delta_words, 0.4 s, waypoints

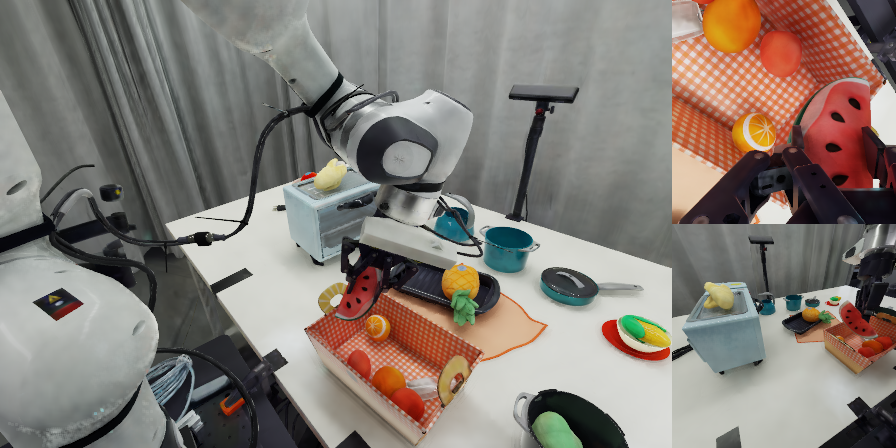R 17 397 466, -38 92 -1, -92 -38 9, 45. Camera 561, -4 48 88, 100 8 0

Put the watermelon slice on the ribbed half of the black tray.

R right 35 up 34 away 53 tipaway 6 ccw 26 tipright 12 close 39
